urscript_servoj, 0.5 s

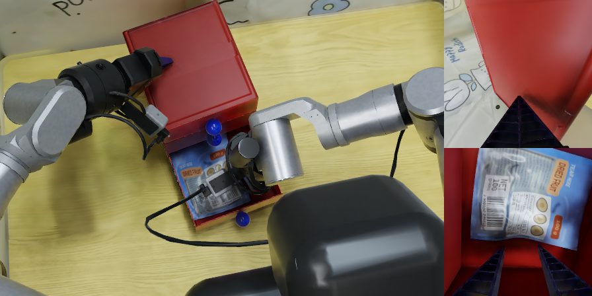R joints -81 -31 94 -95 -63 57 -107, 330 4 25, 9 19 -98, 93 33 15, 51. L joints -60 69 -57 -92 -65 -35 58, 504 110 233, 34 -70 -63, -9 65 -76, 0. Camera 48 109 1266, 26 -6 -96, -21 -98 0
servoj([-1.4167, -0.5324, 1.6435, -1.6617, -1.1015, 0.9942, -1.8643]) # right
rq_move(128) # right
servoj([-1.0439, 1.2109, -0.9960, -1.5977, -1.1331, -0.6103, 1.0076]) # left
rq_move(255) # left

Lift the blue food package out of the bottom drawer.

servoj([-1.2852, -0.6637, 1.6198, -1.8722, -0.7586, 0.8847, -1.5833]) # right
rq_move(127) # right
servoj([-1.0425, 1.2076, -1.0121, -1.5914, -1.1400, -0.6245, 1.0018]) # left
